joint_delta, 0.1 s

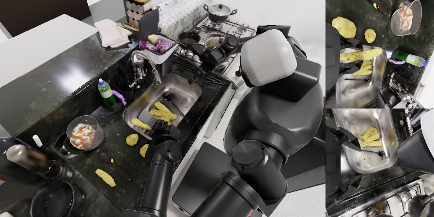R joints -33 -74 41 -131 -139 23 -80, 385 -282 62, 33 -9 -94, -27 -96 0, 92. L joints 130 108 108 -139 114 5 58, 419 145 73, 63 -23 -74, -3 -96 27, 36. Camera 125 451 822, 33 -48 -81, -83 -56 -1

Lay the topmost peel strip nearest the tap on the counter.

R500500500500500500500501 L447464463532475559434464
